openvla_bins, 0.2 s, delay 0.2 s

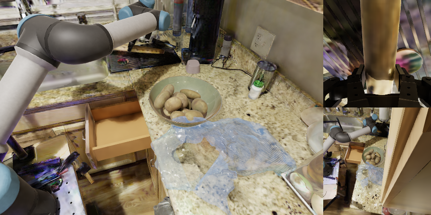R -178 -353 1091, -39 49 78, -18 79 -58, 38. Camera 606, 0 -71 -70

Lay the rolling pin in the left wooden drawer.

125 124 120 128 128 128 0
